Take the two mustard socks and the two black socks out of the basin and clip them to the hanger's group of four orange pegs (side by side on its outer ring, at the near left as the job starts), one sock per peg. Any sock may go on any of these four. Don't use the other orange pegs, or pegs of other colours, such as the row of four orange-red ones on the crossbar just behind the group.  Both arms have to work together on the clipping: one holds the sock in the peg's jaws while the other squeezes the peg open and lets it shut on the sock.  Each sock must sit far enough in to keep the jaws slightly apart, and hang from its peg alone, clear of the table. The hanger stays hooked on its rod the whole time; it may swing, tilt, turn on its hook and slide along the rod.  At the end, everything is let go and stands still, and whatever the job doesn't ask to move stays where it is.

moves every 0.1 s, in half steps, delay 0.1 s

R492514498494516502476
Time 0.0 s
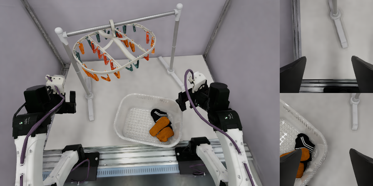C556 R549655353459544580587494549089 L405649342491560580599516499089

R484528495490530505476
R478542493484544507482
R494542500485562509500
R508536508487576511500
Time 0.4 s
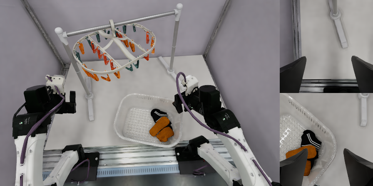C556 R543661350460550577588497548065 L405649342491560580599516499089

R513538513485582511500
R513542513485584511500
R514544509485584509500
R510540505487582509500
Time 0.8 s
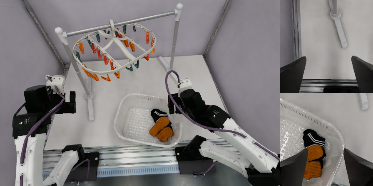C556 R539668350480557579597502523065 L405650342491560580599516499089

R508534500489580511500
R504524502493578514500
R500512502497576516500
R496512500497572516500
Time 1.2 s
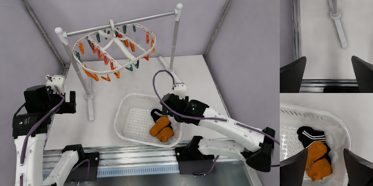C556 R537678348505567574600502492065 L405649342491560580599516499089

R494514498497570514500
R494516496497568512500
R492518496495568510500
R492520494495566510500
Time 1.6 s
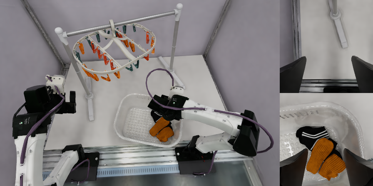C556 R534685347523573564592503462065 L405650342491560580599516499089

R490520491493564510500
R491526487489562511500
R491532485487560511500
R503542488489552509500
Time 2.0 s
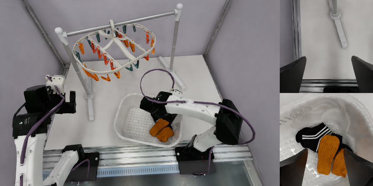C556 R530691346537577552578504438065 L405650342491560580599516499089

R512544493492540506500
R520536497496530504500
R524536499496522500500
R526536497496516498500
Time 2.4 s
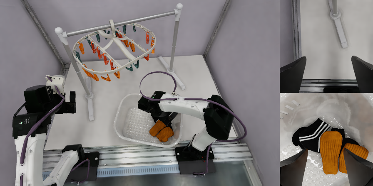C556 R529697345541581542566505425065 L405650342491560580599516499089

R526532499496512496500
R524526499498510496500
R522522501498508496500
R522520501498508496500
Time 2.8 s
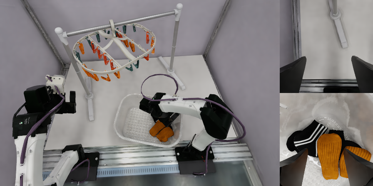C556 R530702345542582539562505422065 L405650342491560580599516499089

R524520499496508494500
R524520499496508494500
R524516497496506494500
R522510497496504494500
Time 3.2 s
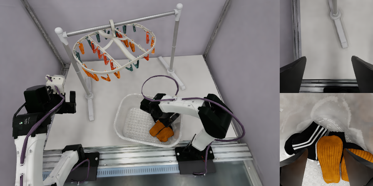C556 R531705346542582538561505421065 L405650342491560580599516499089

R520504497498504494500
R518500497498504494500
R520500495496504492500
R522500495496502492500
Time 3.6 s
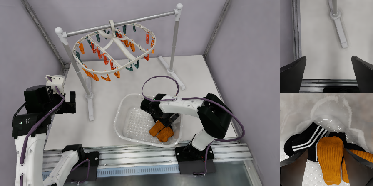C556 R531706346542583538560506420065 L405650342491560580599516499089

R520500493496502492500
R518500493496502492500
R514498495498500494500
R510498497
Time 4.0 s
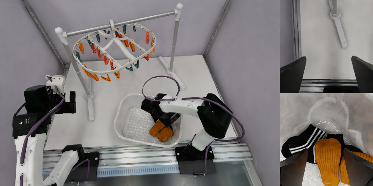C556 R533706346544582536560504420065 L405650342491560580599516499089

R506498500
R504498502
R500498504
R500498504
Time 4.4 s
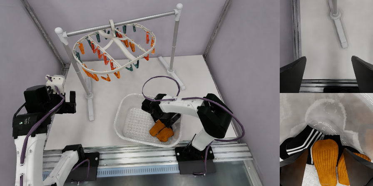C556 R534706345545582536560502420065 L405650342491560580599516499089

R500498504
R500498504
R500498504
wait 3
R500508500
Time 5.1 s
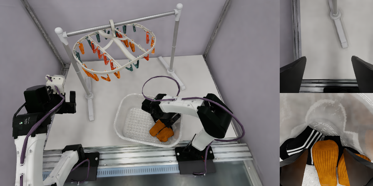C556 R534706345545581536560502420065 L405650342491560580599516499089

R500516500500496500500
R500524500
R496528502502494502500
R494528506502494504500
R492526506500494502500
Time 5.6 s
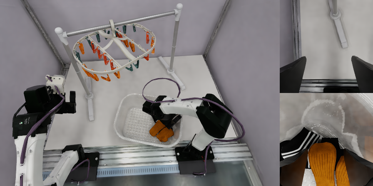C556 R536709344546581536560502420065 L405650342491560580599516499089

R488522507500494502500
R488522507
R492524506
R492526506
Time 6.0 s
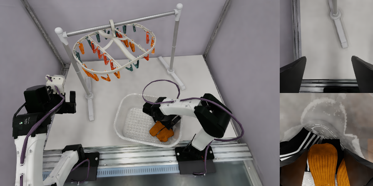C556 R535712345545581537561503421065 L405650342491560580599516499089

R492520506
R494516504
R496512502
R496510500
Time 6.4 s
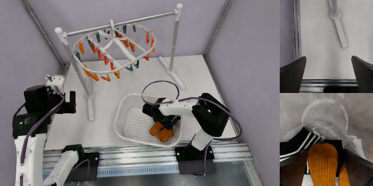C556 R535713345545581538561503421065 L405650342491560580599516499089

R496510500
R496510500
R496510500
R496508500
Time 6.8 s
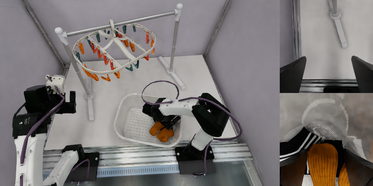C556 R535714346545581538562503421065 L405650342491560580599516499089

R496508498
R496508498
R496508498498500502493
R496508498498500502493
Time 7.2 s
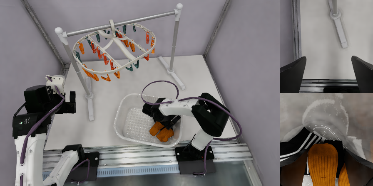C556 R535714346545581539562503422063 L405650342491560580599516499089

R496508496498500502460
R498508494496500502460
R501508490494500500460
R490510491494502506473
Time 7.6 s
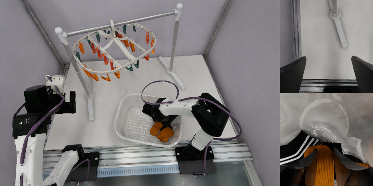C556 R535714347545580540562504422022 L405650342491560580599516499089

R495504488492500504482
R497502486492500502494
R484478495496498502500 L502494504506506496467
R472454504500494502500 L504490508512510493467
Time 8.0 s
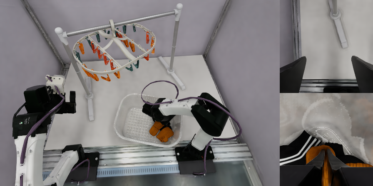C556 R535714347545580541562505422000 L405650342491560580599516499085

R459430512504492500500 L507486512519518489475
R447410521508488500500 L511478517525522489500
R443400515512484499500 L519472523527528490500
R451398509516482495500 L525470525529532490500
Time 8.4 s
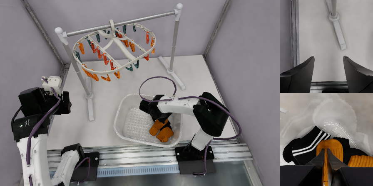C556 R528705350542580544565508424000 L404649342496555583599510498056

R468416502514486493500 L525472523524528493500
R470414500521482491500 L523474519524526493500
R468408498529480492500 L525472519524526493500
R462406498530478494500 L519474517522524493500
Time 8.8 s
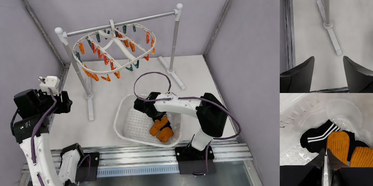C556 R523697350540576551571509431000 L405648344505549587599506491056

R456396497534478496500 L517474517522524493500
R458390500536478498500 L519472517522526495500
R458390500536480498500 L519474517522524495500
R456388497538478498500 L521476519522524495500
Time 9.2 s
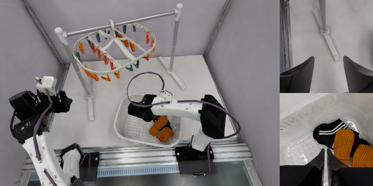C556 R516687349535568565580515442000 L406646345512542590599503486056

R456386495538478496500 L521476519522524493500
R460390496536478496500 L519476517522522493500
R458390496538476496500 L519474517522522493500
R460388496538476496500 L521474517522522493500
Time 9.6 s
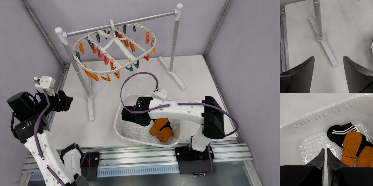C556 R509674348527557578587521455000 L407644348519534592598501479056

R458390496538476496500 L521474517522522493500
R452390493538474496500 L521474517523522491500
R448390493540472496500 L521474517523522489500
R454402493536474496500 L519474515521520489500
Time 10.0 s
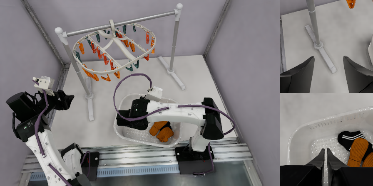C556 R502663346518545588592525469000 L409643350527526593596500472056

R446406493540470496500 L521472517521520489500
R436410492544468495500 L523470519523522489500
R416420491548464497500 L525472523525524487500
R406428491552462499500 L527472526525526485500
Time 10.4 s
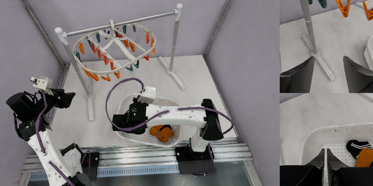C556 R494655345506530595596523486000 L410641353534517592594498465056

R404440493552462501500 L529470526527526486500
R394432494554460507500 L531466526527526488500
R378428491558456509500 L535464526529528488500
R367430484564448508500 L535462526529526490500
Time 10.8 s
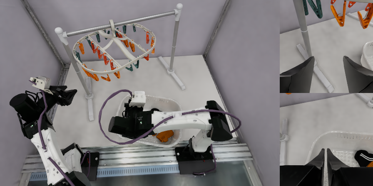C556 R483656346493516598598517505000 L413639358544503590590496456056

R361424482572442508500 L531464526529526490500
R353422480580436507500 L531464524529524490500
R373426479576440506500 L523466513522518493500
R395424478572444506500 L518470503516512497500
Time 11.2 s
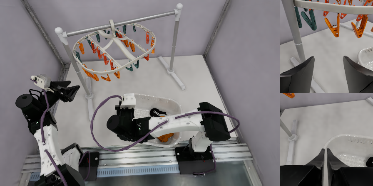C556 R473657346485510598598516513000 L415638362552492585585495448056

R399414474576442508500 L518470501516512497500
R405406475577444512500 L520476503516514495500
R413404473575446516500 L522484509514514493500
R431408474565456518500 L516490509510512495500
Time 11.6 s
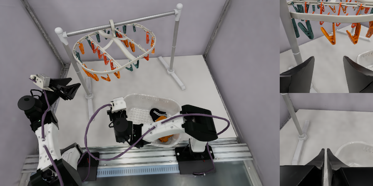C556 R461658346469498595595508531000 L417635363556485581582498443056

R443410475557462519500 L514488507508510494500
R455412475543468520500 L514486503510508497500
R463418478533472520500 L514486501510508497500
R465430482525476517500 L514492503506508494500
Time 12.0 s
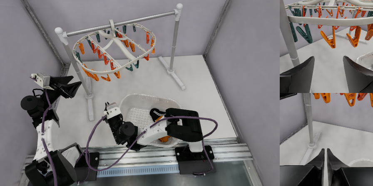C556 R453655344455479587589499546000 L418634365559481578579498439056

R465442484521478515500 L510494505504506494500
R463448484519478515500 L510494505504506494500
R463446484519478515500 L508494504504504494500
R465442484517478517500 L508496504504504494500
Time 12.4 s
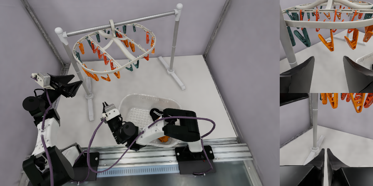C556 R451654343450474583586495551000 L419633366562478576577499437056

R471438484515482517500 L506498502502502494500
R475436485513484519500 L504498502
R479436487511486521500
R481438487509488521500
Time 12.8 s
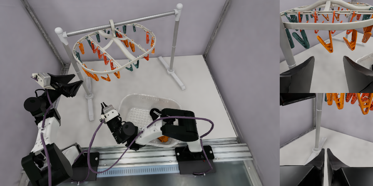C556 R449654343447472580584492554000 L420633366563476574576501435056

R483440487509488521500
R485438487507488520500
R487446489507490518500
R492464492505492512500
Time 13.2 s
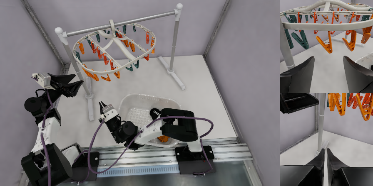C556 R447650342446468578583495556000 L420633366563476574576499435056

R496478494504496506500
R500490496
R502494498
R502496500
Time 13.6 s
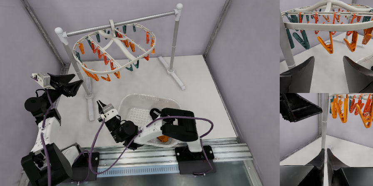C556 R446647341445464576581497558000 L420633366562475575577498436056

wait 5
R530510502490508501540
R558522505482516503540
R582534507476522505540
R598550508470524504533
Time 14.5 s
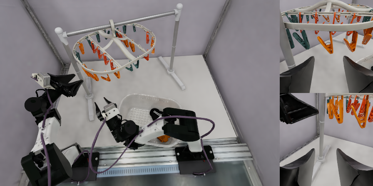C556 R450646342448466578584499555039 L420633366562475575577498436056

R600560506468526506529
R598562504468526506517
R600562504468526506500
R602564504466528506500
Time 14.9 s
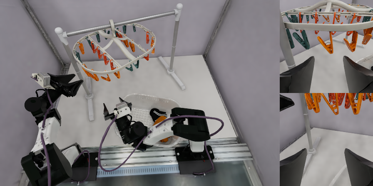C556 R463651344459475587589507544069 L420633366562475575577498436056

R600564504466528506500
R598566504466528504500
R598574502466528500500
R596580501468526498500
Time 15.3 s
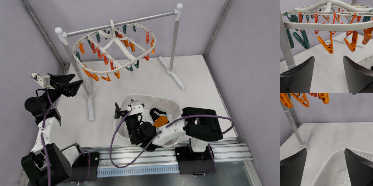C556 R477654345471485595593519531069 L420633366562475575577498436056

R596582500466526496500
R596586500466528494500
R592586501468528492500
R596598501467530488500
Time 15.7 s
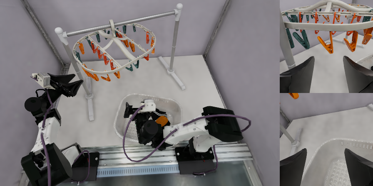C556 R490658345482498598594529518069 L420633366562475575577498436056

R600612504465534484500
R590598505469532484500
R608590506463540490500
R630592509458548494500
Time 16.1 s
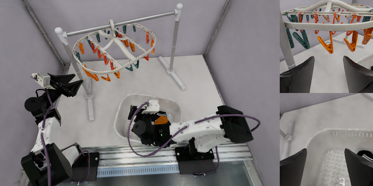C556 R494666345487511598595531509069 L420633366562475575577498436056

R624582509463544490500
R634588506457548489500
R640586504452554491500
R640584502450556493500
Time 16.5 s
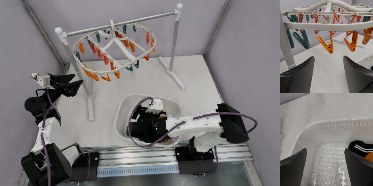C556 R501673346496524597595532495069 L420633366562475575577498436056

R634582500450558493500
R620578497452552491500
R603570494456546491500
R585566493458540494500
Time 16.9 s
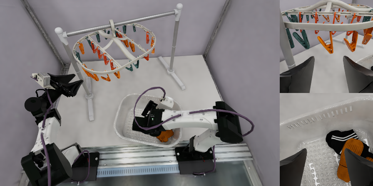C556 R516683347519548586588530464069 L420633366562475575577498436056

R577566492458538494500
R569570492458536494500
R565574492456536493500
R559576489458532492500
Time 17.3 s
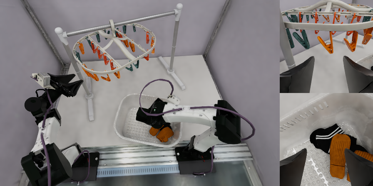C556 R524690347531565569577525442069 L420633366562475575577498436056

R551576487461528490500
R541568486467522488500
R535554486475512487500
R533546486479510487500
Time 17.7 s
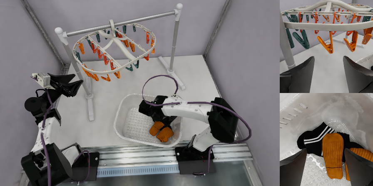C556 R528697347538576552567516427069 L420633366562475575577498436056

R533540488481508487500
R537542490481510485500
R537542490481510483500
R537542490481510483500
